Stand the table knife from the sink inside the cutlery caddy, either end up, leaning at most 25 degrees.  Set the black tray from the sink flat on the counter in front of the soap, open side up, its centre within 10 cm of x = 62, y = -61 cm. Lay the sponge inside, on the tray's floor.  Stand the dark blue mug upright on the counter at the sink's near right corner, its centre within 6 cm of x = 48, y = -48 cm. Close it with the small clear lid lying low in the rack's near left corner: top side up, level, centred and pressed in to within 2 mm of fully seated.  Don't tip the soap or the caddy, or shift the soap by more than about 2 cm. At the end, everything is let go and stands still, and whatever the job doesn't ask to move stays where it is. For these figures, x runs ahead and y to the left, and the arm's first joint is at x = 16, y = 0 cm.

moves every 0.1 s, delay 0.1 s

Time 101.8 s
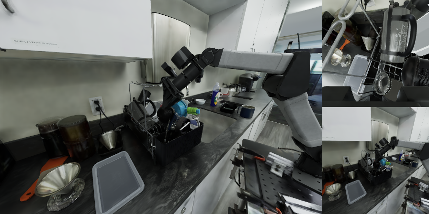C520 R503540355429569513551537577025

R476530497489501500500
R473535497490501500500
R473540498491502499500
R477540498494502499500
R481538497497501500500
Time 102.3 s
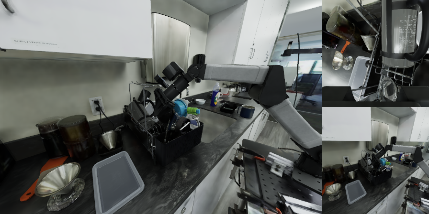C520 R493552356428569505552548570025

R486535496501498500500
R493541493503496497500
R498543494508493494500
R501540495512490492500
R501535496516488493500
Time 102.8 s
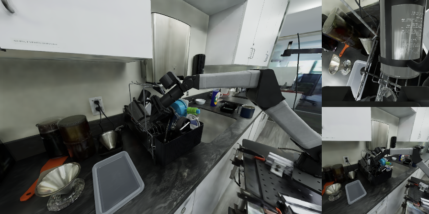C520 R488559358425566506549550571025

R500536496517487493500
R502538496517487491500
R504538497516488489500
R505537499516489489500
R504531500515490490500
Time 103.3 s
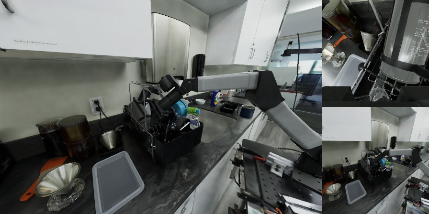C520 R488565358427568507539533586025

R503524500516490491500
R502519500516490492500
R501518501516490493500
R501517501516490493500
R501516500512492493500
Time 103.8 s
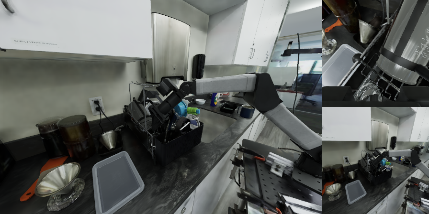C520 R490569359431572510530516594025

R500515499508495495500
R498513499505497496500
R498513499504498497500
R498512499504499497500
R498513499504499497500
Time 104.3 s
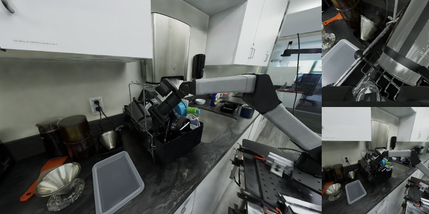C520 R491570359433573510526510596024

R498512499503499497500
R499509499
R500503500
hold
R500497499
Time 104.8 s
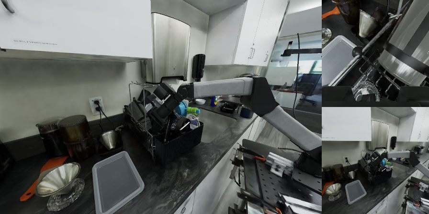C520 R490574359435575512525506597024

R500498499
hold
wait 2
R501502500501499499500
R503506500503498497500
R502506501503498497500
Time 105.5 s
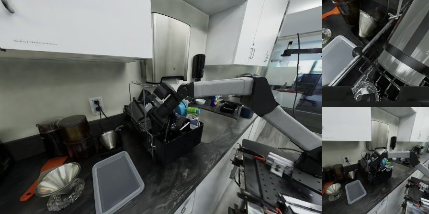C520 R491574359435575512525506597024

R502508501504498496500
R502509502504498495500
R502509501504498495500
R501509502504498495500
R501510502505498495500
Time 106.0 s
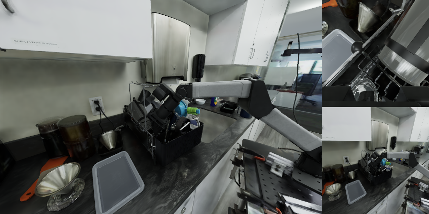C520 R492575359439578513523501597024

R500509502504498496500
R501507501503498497500
R500505501
R500502501
R500502501
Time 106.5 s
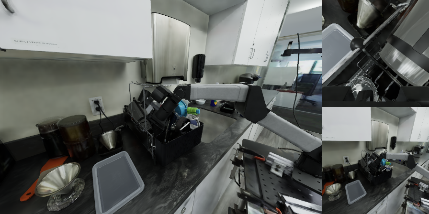C520 R492578360442580514520497598024

R500503501
R500503501
R500503501
R500503501
R500502501
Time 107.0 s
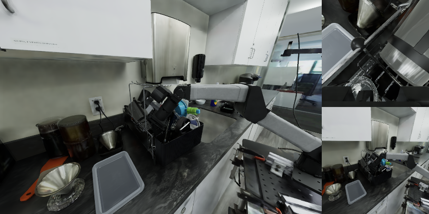C520 R492578360442580514520496598024

R500502501
hold
hold
hold
R501501500500501500476
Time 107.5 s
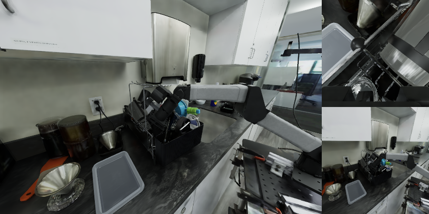C520 R492578360442580515520496598024

R501501500500501500476
R502501502500501499487
R502502502499500499488
R501501501499500500488
hold
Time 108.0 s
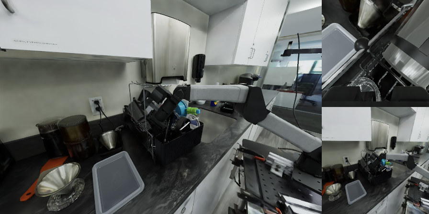C520 R491578359442580515520495598012

R502495500498500501490
R502489500496500502490
R503483500495501504490
R502476499494501505490
R505471500492503505490
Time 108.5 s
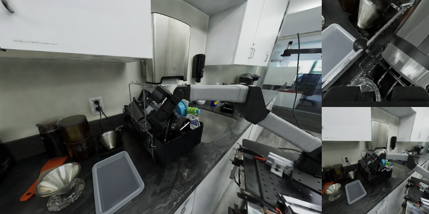C520 R491578359442580515521497598012

R507465502491505506490
R509459503490508507490
R512453504489509507490
R515448506489512507490
R516443508490514507490
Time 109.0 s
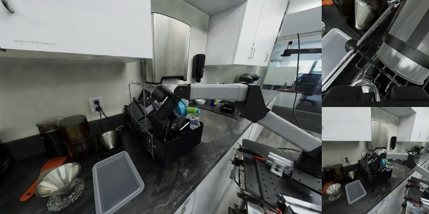C520 R492578359442580511527506596011

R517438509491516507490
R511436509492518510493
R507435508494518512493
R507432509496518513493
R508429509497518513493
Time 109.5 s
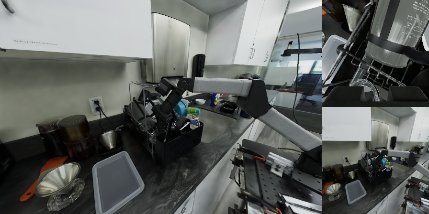C520 R497571360445583510542517589007

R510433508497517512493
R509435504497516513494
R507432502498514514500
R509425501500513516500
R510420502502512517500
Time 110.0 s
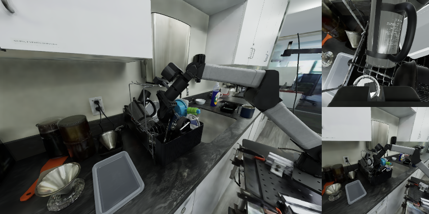C520 R500553363438576519556526579000

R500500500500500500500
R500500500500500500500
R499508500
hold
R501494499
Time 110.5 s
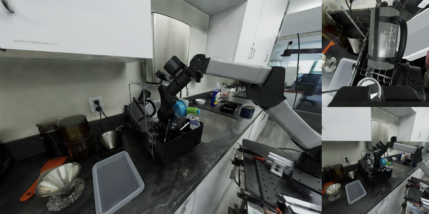C520 R500548363436574522558527577000

R501495499
R495504494497501501518
R489514490495501501518
R484524487493501500514
R484533485492501498500
R487530486492500498500
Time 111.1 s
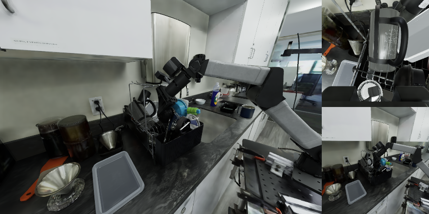C520 R498549364435573522559529576017

R487522486494499500500
R489515485495499501500
R490516485496498500500
R493517485496498499500
R493517486496498499500
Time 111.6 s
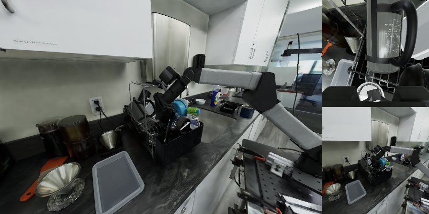C520 R495558363436575519560532574017

R494517487496498499500
R494517488497498499500
R495518488497498498500
R495518488497498498500
R495516488498497499500
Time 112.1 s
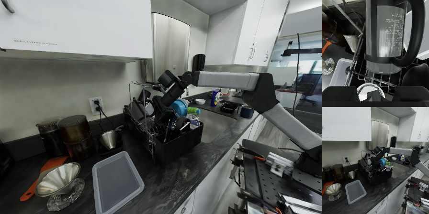C520 R493561362436575518559532574017

R495513488498497499500
R498510487498498499500
R497506488498498499500
R498506488498498499500
R498502489
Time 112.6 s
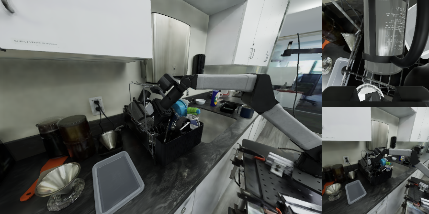C520 R493565362437576518559532574017

R497501489
R498501490
R498501493
R499501497
hold
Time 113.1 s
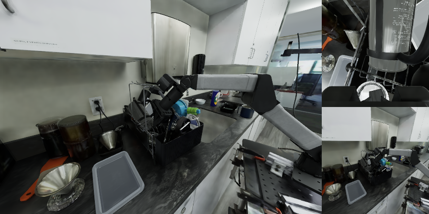C520 R492565359437576516558533575017

R500502501
R500501501
R500501501
R500502502
R500501502
hold
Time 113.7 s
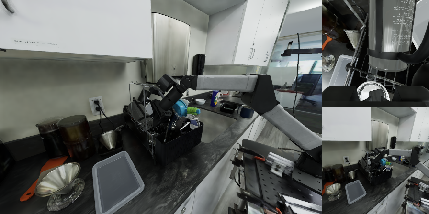C520 R492565359437576515558533574017

hold
R500498501
R500498501
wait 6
R499501500503495500500
R499505499507490499500
R498508499510486499500
R498510500511484499500
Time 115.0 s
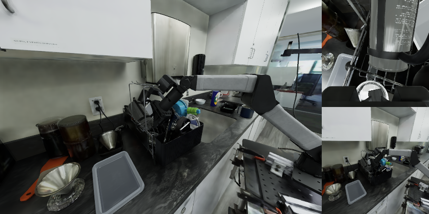C520 R492566359437576515555531577017

R498513499512483498500
R500518497512483496500
R501520497512483495500
R502521496512484495500
R502519496512485495500
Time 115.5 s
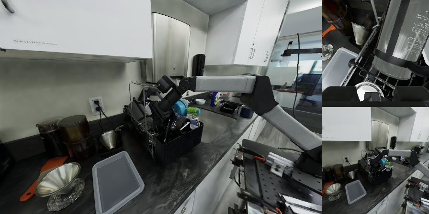C520 R491567360434574513540519590017

R503518497512486494500
R504515499512488494500
R504516501512490494500
R505515502512492494500
R506515503512493493500
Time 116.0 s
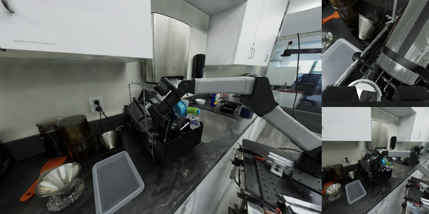C520 R491570360435575512527508596017

R506514503510496494500
R505512502507498495500
R505512502505499495500
R504512501503499496500
R504511501503499497500
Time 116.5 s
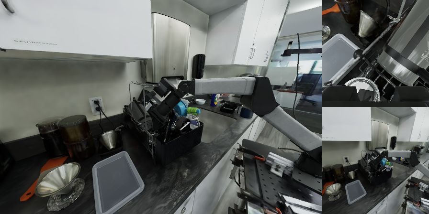C520 R492571360436576515522499598017

R503509500503500497500
R503507500502500497500
R501502500
hold
hold
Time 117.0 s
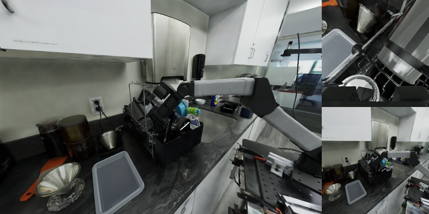C520 R493573360439577516521496598017

hold
hold
R499498500
R499497500
R499496500
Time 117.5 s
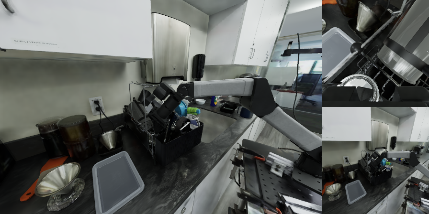C520 R493574360439578516521496598017

R499496500
R499496500
R499496500
R499496500
R499497500
R499497500
R499497500
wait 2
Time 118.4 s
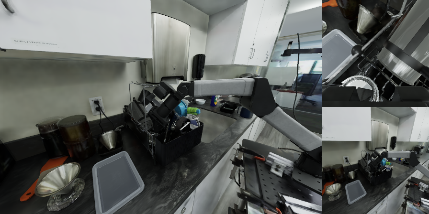C520 R492573360438577517521496598017

R501502500
R501502500
R501505500501501500500
R501508501502502499500
R502509501502502498500
R503510500503502497500
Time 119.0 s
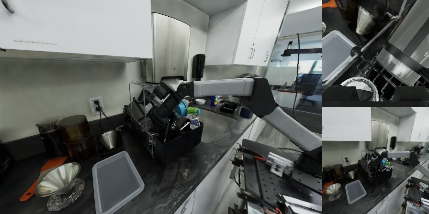C520 R492573361438576517522496597017

R503513500503503497500
R503515500503505497500
R503517500503506497500
R503518498502507496500
R503518498502507496500
